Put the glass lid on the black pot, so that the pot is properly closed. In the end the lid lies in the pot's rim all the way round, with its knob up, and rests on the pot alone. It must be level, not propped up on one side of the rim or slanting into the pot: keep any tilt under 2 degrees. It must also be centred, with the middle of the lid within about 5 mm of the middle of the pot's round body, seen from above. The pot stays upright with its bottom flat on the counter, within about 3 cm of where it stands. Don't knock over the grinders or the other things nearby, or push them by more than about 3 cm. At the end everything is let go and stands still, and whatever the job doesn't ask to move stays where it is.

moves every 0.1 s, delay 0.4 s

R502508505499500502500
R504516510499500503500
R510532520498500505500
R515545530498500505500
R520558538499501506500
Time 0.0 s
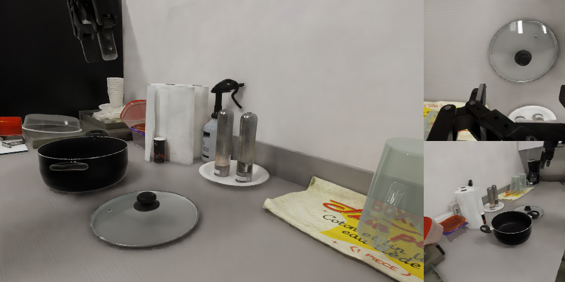C515 R455502365517598506437506578083e343405307

R524566543498502506500
R525571543498502507500
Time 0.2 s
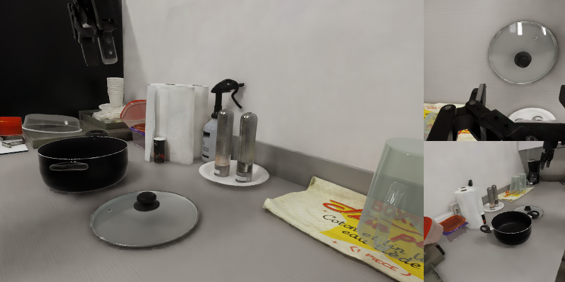C515 R455504366515599505437506577083e344405309

R525573542498502507500
R524571537498502506500
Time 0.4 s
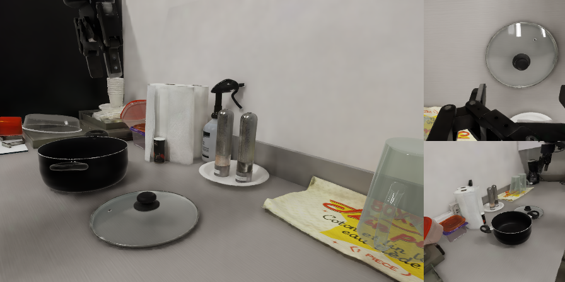C515 R456510369513599504436505577083e349405312

R522569533498502506500
R519561527499502506500
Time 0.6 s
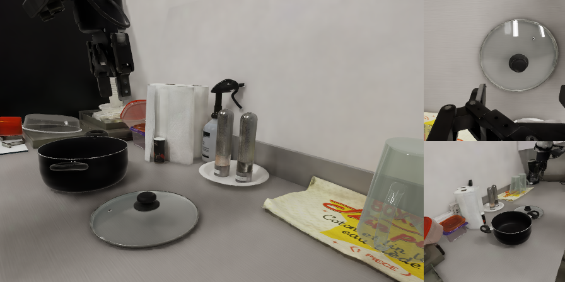C515 R458520374511599503436504577083e357406319

R516555522499502506500
R513544517500501504500
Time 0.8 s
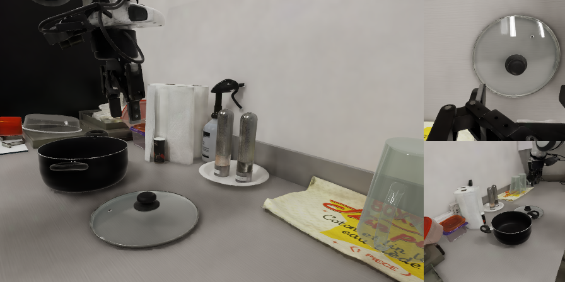C515 R460531379507600502436503577083e366408326

R511536513
R509525510
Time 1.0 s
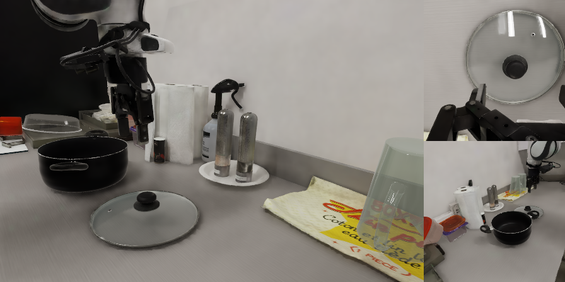C515 R462541382504600500436502577083e374412333

R507516507
R506507506
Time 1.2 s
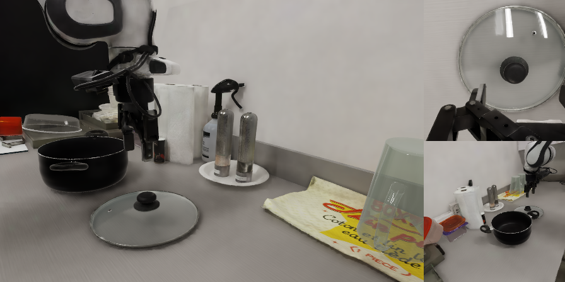C515 R464550385502600499437502578083e379416338

R505502505
R505499505
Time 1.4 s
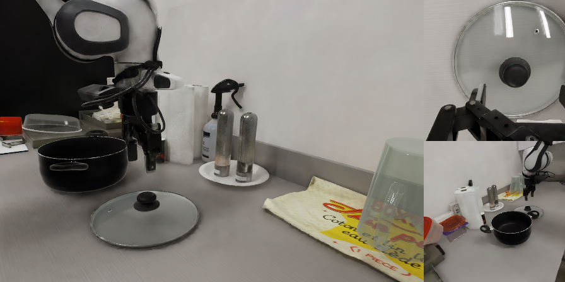C515 R465556386501600499437502578083e383419341

R504498505
R504499504
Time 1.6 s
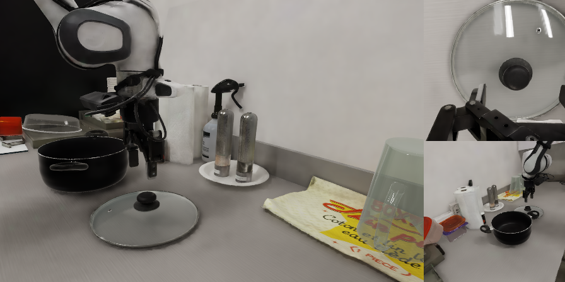C515 R465558386501600498437502578083e384420342

R503499504
R503500503
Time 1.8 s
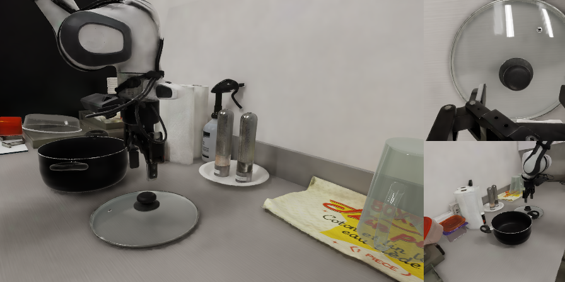C515 R465559386501600498437502578083e385421343

R502500502
hold
hold
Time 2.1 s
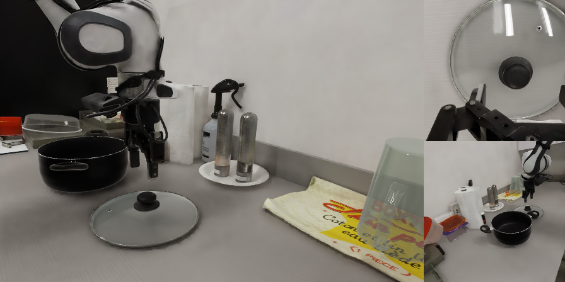C515 R465559387501600499437501578083e385421343

hold
hold
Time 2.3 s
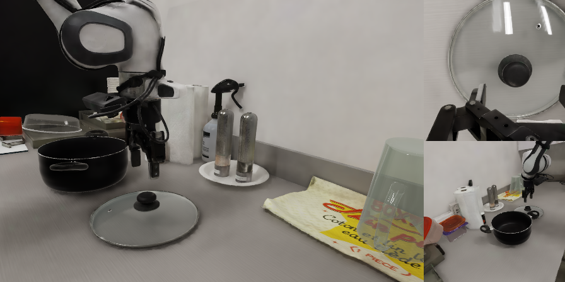C515 R466558387501600500437500578083e385421342

hold
R501508500
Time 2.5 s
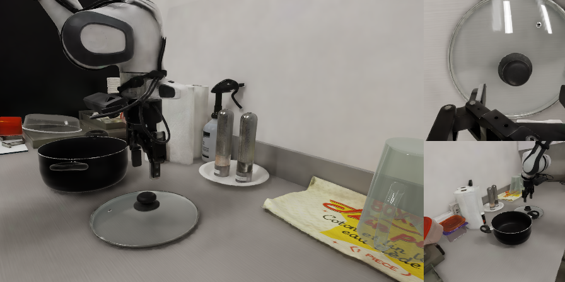C515 R466559388500600500437500578083e385421343

R502517500
R502525501
R504528501
R504527502
R504521502
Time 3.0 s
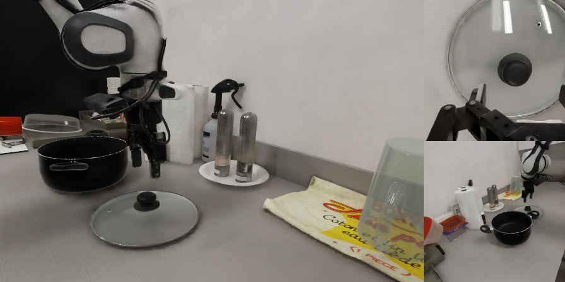C515 R466559388500600500437500578083e386421343

R504516502
R504512502
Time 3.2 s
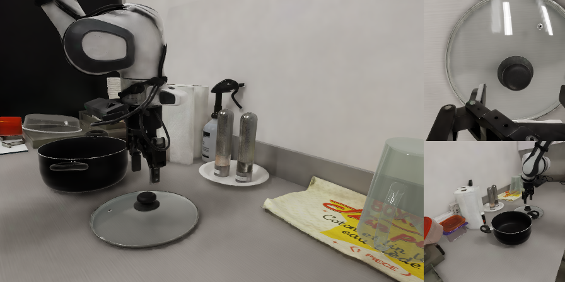C515 R466563387499600500437500578083e387423344

R504510502
R503510501
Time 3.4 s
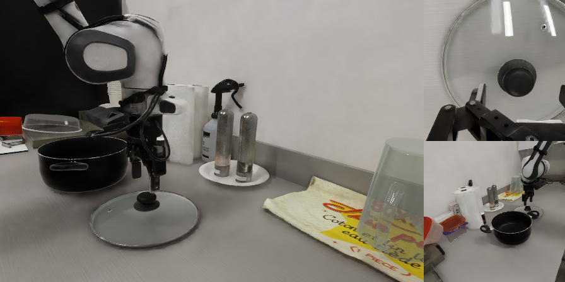C515 R466567387499600500437500578083e389425345

R503508501
R502508501
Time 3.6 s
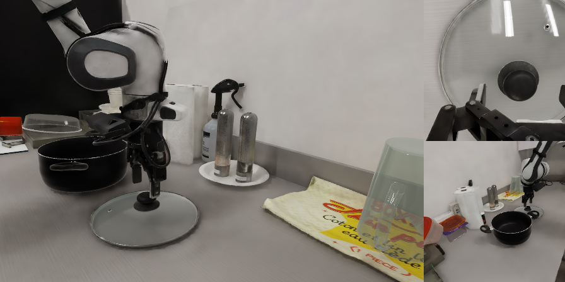C515 R466569388499600500437500578083e391426346

R502508501
R502506501
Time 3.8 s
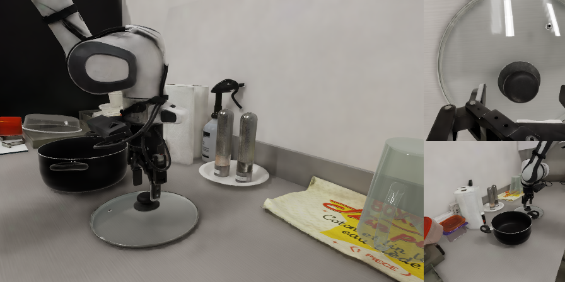C515 R466570388499600500437500578083e391427347

R503504501
R503502501
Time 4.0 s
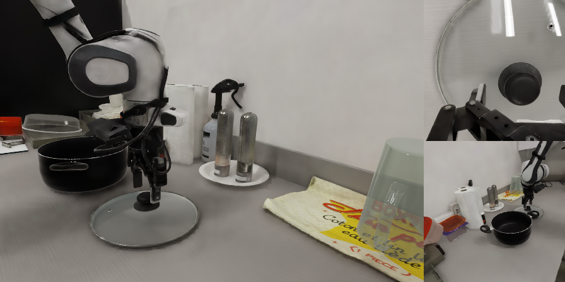C515 R466572388499600500437500578083e392428347

R503500501
R502500501
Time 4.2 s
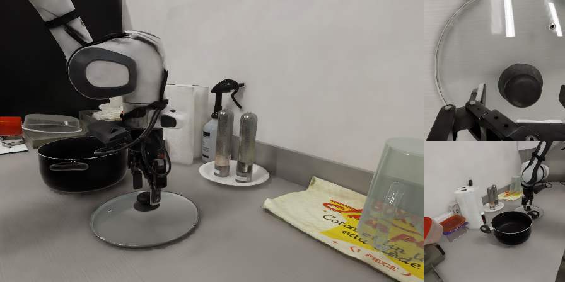C515 R466573388499600500437500578083e392428347

R502500501
hold
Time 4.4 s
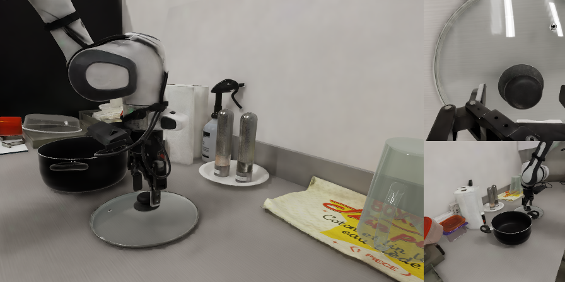C515 R466574388499600500437500578083e393429348

hold
hold
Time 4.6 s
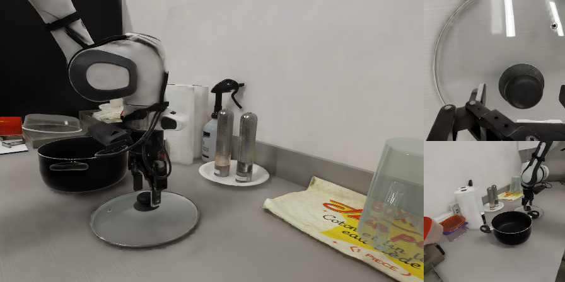C515 R467574388499600500437500578083e393429348

hold
hold
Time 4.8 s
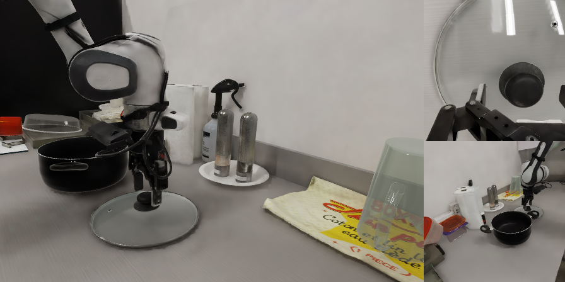C515 R467573388500600500437500578083e393429348

hold
R499500500500500500460
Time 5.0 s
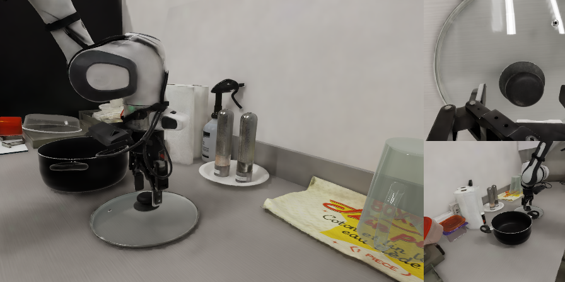C515 R467574388500600500437500578083e393429348

R499500500500500500460
R499500499500500500460
R499500499500500500460
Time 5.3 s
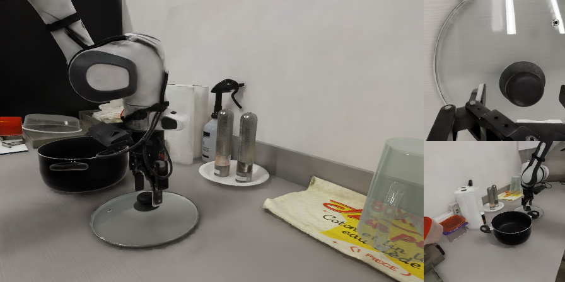C515 R467574388500600500437500578083e393429348

R499500499500500500460
R499500499500500500460
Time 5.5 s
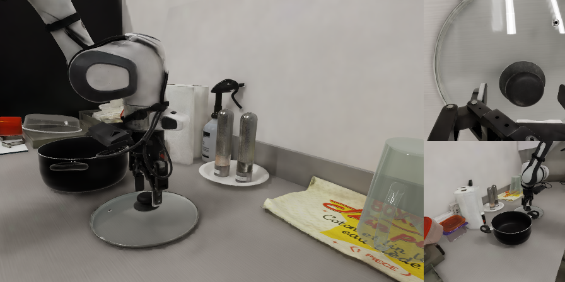C515 R467574388500600500437500578076e393429348

R499500499500500500460
R499500499500500500460
